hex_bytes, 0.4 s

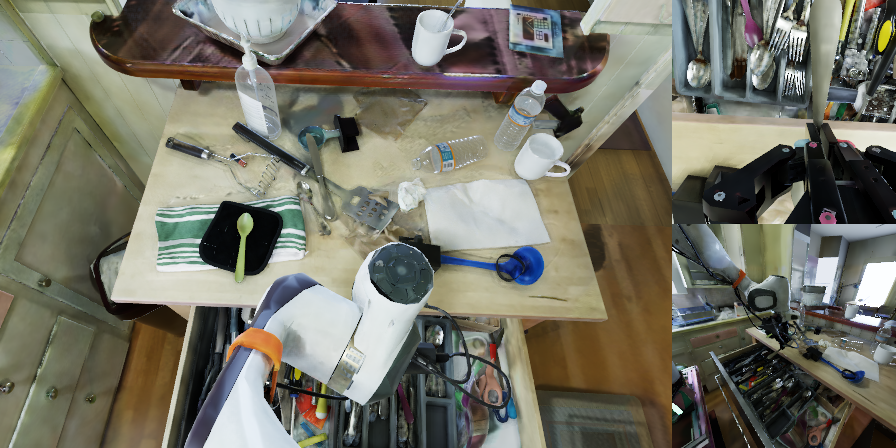R 70 720 179, -1 99 10, -100 -1 -2, 8. Camera 802, 1 89 46, 100 -1 0

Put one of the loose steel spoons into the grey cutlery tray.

BF464DA44827801921FFF
